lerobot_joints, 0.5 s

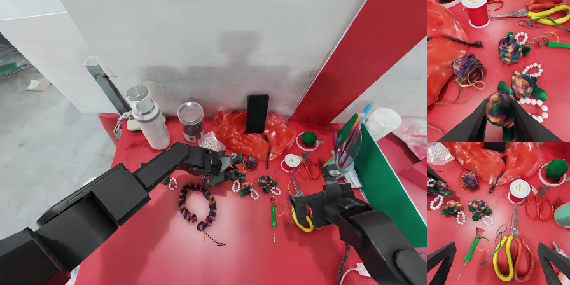R joints 26 32 16 -120 -21 -13 46, 360 -230 148, 59 16 -79, 26 -97 0, 99. L joints 24 -13 -51 64 5 -49 -14, 454 -47 45, 1 -74 -67, -100 0 -1, 29. Torso joints 20. Base. Camera 223 20 662, 50 1 -87, 1 -100 -1
{"right_j1.pos": 26.4, "right_j2.pos": 32.1, "right_j3.pos": 15.8, "right_j4.pos": -120.2, "right_j5.pos": -21.1, "right_j6.pos": -13.0, "right_j7.pos": 46.2, "right_grip.pos": 99, "left_j1.pos": 24.0, "left_j2.pos": -12.7, "left_j3.pos": -50.6, "left_j4.pos": 63.5, "left_j5.pos": 5.1, "left_j6.pos": -49.0, "left_j7.pos": -13.7, "left_grip.pos": 29, "t1.pos": 20.0, "forward.pos": 0.0, "left.pos": 0.0, "turn_left.pos": 0.0}

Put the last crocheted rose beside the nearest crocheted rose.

{"right_j1.pos": 26.4, "right_j2.pos": 32.1, "right_j3.pos": 15.8, "right_j4.pos": -120.2, "right_j5.pos": -21.1, "right_j6.pos": -13.0, "right_j7.pos": 46.2, "right_grip.pos": 100, "left_j1.pos": 24.7, "left_j2.pos": -11.4, "left_j3.pos": -52.7, "left_j4.pos": 57.8, "left_j5.pos": 1.9, "left_j6.pos": -47.7, "left_j7.pos": -8.5, "left_grip.pos": 50, "t1.pos": 20.0, "forward.pos": 0.0, "left.pos": 0.0, "turn_left.pos": 0.0}
